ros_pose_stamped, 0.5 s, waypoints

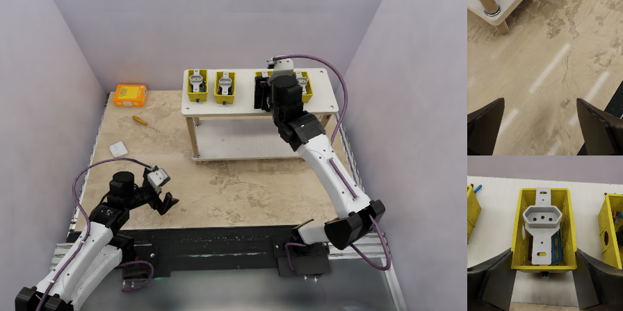R 399 -190 389, 96 4 -27, 4 -100 2, 61. L 199 154 120, 52 -71 -47, -81 -59 0, 86. Camera -166 -26 983, 50 -6 -87, -7 -100 3
right_pose: {position: {x: 0.3991, y: -0.1903, z: 0.3893}, orientation: {x: -0.798, y: -0.023, z: -0.603, w: 0.005}}
right_gripper: {position: 0.0605}
left_pose: {position: {x: 0.1989, y: 0.1539, z: 0.1204}, orientation: {x: 0.765, y: -0.389, z: 0.457, w: 0.234}}
left_gripper: {position: 0.0856}

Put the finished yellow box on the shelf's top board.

right_pose: {position: {x: 0.3970, y: -0.1999, z: 0.3948}, orientation: {x: -0.768, y: 0.001, z: -0.641, w: -0.001}}
right_gripper: {position: 0.0507}
left_pose: {position: {x: 0.1988, y: 0.1539, z: 0.1203}, orientation: {x: 0.765, y: -0.389, z: 0.456, w: 0.234}}
left_gripper: {position: 0.0859}
